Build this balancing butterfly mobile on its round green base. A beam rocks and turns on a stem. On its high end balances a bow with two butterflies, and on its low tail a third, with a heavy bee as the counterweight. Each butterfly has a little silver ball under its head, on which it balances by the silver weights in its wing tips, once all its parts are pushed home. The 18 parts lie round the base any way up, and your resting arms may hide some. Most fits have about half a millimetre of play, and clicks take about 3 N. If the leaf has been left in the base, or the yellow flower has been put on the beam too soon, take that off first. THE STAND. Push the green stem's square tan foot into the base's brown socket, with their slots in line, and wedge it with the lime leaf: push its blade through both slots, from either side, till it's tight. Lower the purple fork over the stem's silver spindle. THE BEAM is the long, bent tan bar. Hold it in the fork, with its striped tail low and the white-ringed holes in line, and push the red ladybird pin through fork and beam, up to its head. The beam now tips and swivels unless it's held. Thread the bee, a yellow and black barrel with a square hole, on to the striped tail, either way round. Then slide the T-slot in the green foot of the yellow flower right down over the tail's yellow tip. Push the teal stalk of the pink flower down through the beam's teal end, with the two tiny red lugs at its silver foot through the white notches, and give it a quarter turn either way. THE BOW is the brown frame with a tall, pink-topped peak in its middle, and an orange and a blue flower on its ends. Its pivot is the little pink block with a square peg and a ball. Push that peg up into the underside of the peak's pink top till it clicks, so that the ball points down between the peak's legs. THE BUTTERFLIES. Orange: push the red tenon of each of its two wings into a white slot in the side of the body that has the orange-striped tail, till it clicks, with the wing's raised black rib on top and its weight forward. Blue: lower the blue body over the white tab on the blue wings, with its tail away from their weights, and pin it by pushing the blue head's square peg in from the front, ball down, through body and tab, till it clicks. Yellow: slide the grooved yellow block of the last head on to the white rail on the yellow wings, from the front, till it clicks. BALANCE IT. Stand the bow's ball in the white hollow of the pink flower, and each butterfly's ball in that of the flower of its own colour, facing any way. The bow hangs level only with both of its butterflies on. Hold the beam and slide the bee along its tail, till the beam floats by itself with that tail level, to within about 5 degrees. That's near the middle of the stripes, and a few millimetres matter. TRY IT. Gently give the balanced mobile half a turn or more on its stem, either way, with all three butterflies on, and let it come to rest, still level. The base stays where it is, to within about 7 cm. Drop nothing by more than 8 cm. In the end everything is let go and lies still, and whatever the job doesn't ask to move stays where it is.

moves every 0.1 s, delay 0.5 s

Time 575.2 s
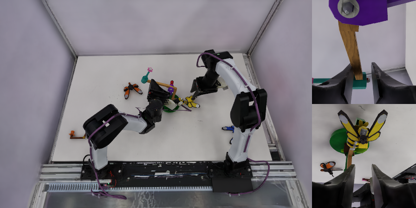C561 R542707379482598496518499402028 L491694390513505599473596499027

L502499500
hold
hold
hold
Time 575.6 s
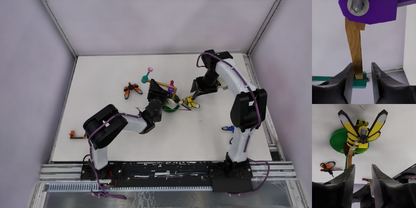C561 R542707379482598496518499402028 L492693390514503599478598500027

hold
hold
R504498490501493499480 L498498490
R509494481502486498480 L496497480
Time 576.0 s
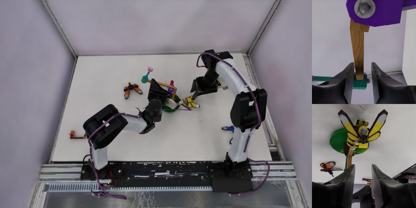C561 R542707379482598496518499402028 L492693390515502599480598501027

R511493472502479498477 L493496466499500499500
R512491466503474497491 L490494457
R510491470503479497500 L491495465
R511493469503477496500 L482497475495498494500
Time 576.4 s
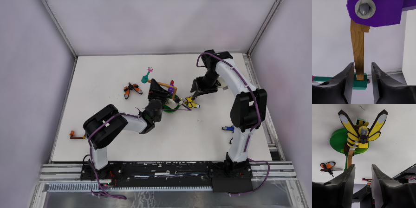C561 R542707378482598496519500402016 L492693390516502599480598501027

R511496468502475495500 L474502483490498491500
R513498465502471494500 L468506487485499489500
R514497465503470494500 L468509490483500488500
R513496465503468495500 L470517495480500490500
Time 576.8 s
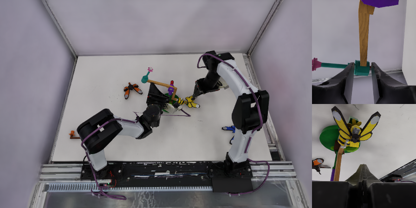C561 R544706373482598496535502407000 L491690380519502598481598502027

R512497465503468495500 L474528496478502492500
R511498467503467494500 L477533496476502494500
R512500468502467494500 L478534496475502494500
R512500470502467494500 L479533497474502494500
